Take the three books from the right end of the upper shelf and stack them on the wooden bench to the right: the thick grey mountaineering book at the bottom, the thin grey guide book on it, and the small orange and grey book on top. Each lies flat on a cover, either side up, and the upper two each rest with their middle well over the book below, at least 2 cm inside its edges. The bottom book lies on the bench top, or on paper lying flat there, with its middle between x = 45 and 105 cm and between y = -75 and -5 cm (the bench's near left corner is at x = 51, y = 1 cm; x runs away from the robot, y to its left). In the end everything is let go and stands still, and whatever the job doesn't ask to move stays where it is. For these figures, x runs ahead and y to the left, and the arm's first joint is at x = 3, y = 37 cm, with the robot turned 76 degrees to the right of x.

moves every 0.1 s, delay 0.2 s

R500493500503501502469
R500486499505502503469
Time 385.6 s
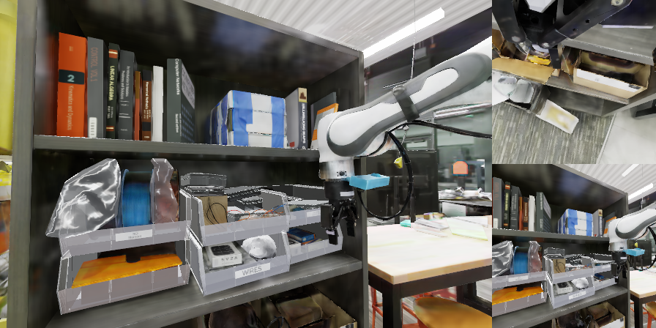C499 R565552390507600496419503442089e630462297

R500471499511503507473
R500459498516504509483
R502445495521506512494
R504438493525507514500
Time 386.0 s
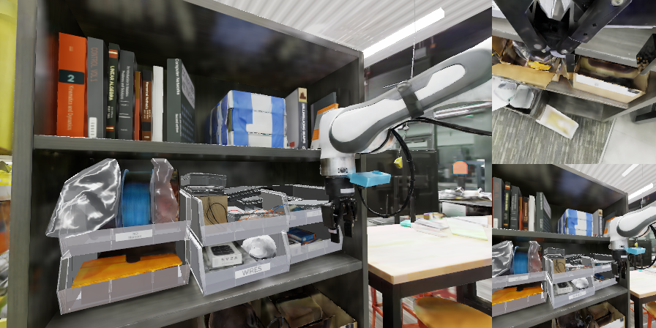C499 R564548391504600500418503443061e632464294

R507435491527508515500
R509435491529508516500
R510436492529509515500
R510437494529509515500
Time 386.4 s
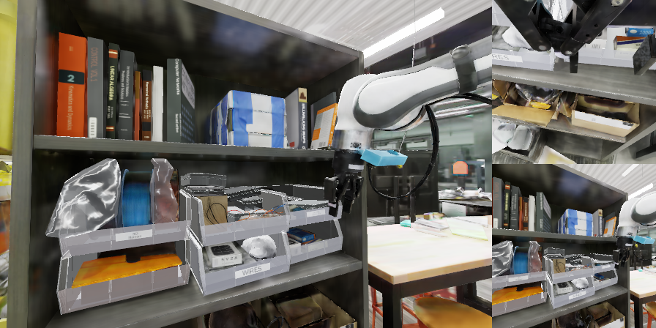C499 R562529391490597522414503448058e641472280

R509436496529509514500
R508435498528509514500
R506431501528509513500
R505428504528509513500
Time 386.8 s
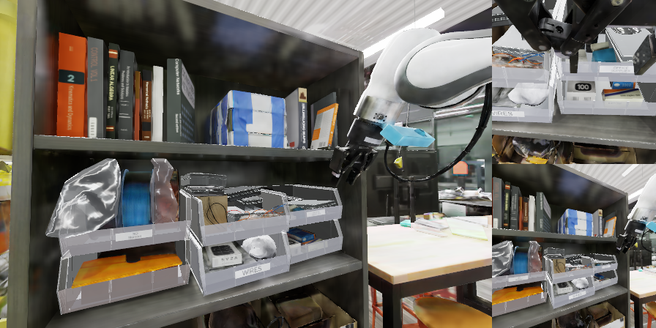C499 R563508389478585548410502456058e648485266

R503423507529509512500
R502419510528510511500
R500417512527510509500
R498415514526509508500
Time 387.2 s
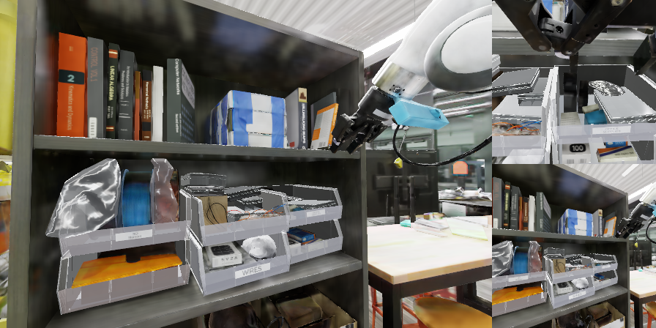C499 R562485390471564571407499462058e648494257

R497423515523508506500
R496431515519507505500
R496447514514506504500
R495459513511505503500
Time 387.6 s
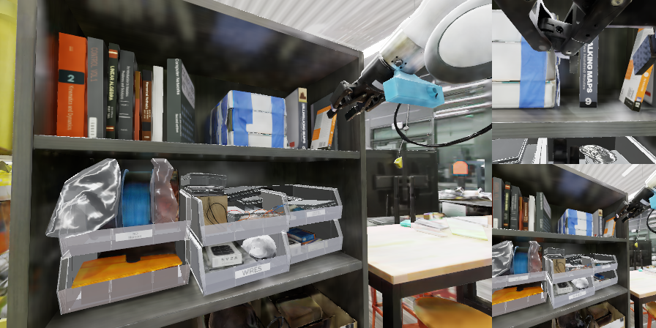C499 R562461392471541587405499469058e641496253

R496474511507503501500
R497485508504502500500
R497492506
R498494505
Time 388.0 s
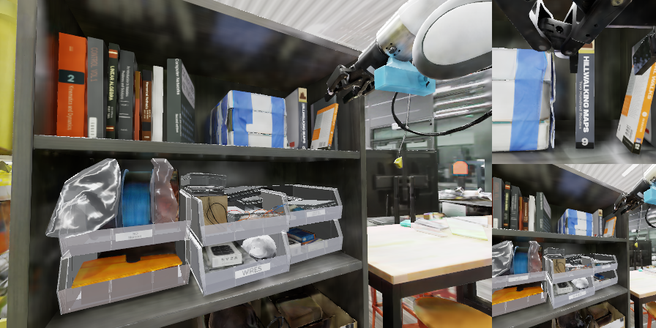C499 R561451395473531591404499472058e636494252

R498495504
R498495504
R498496504
R499498503
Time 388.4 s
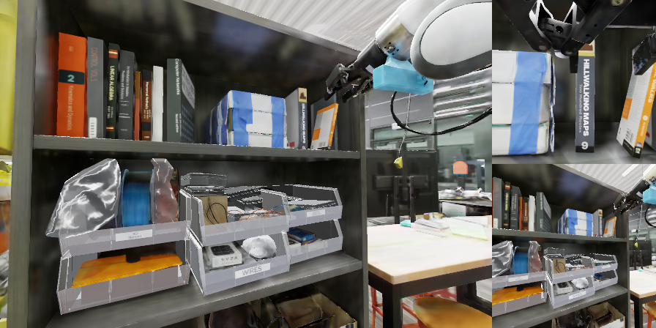C499 R561449395473530592404500472058e635494253

R500499502
hold
hold
hold
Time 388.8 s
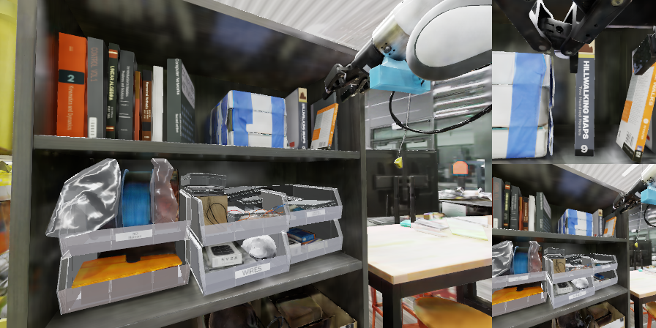C499 R561449396474529592404500473058e634493253

hold
R497498507501500501500
R495496515503499501500
R489493530506498502500
R486492543508497503500
R483492553509496503500
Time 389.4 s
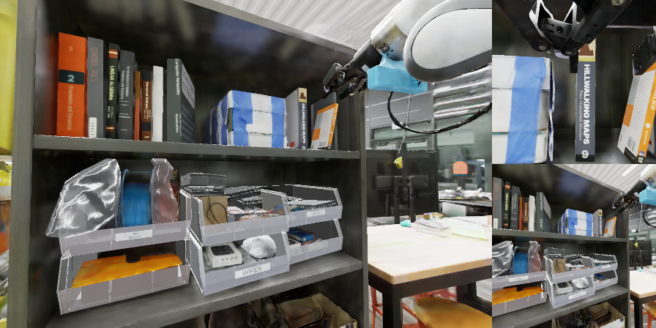C499 R560447398474527593404500473058e633491254

R482491557509496503500
R482490559509496503500
R482488558509496503500
R483488554507496503500
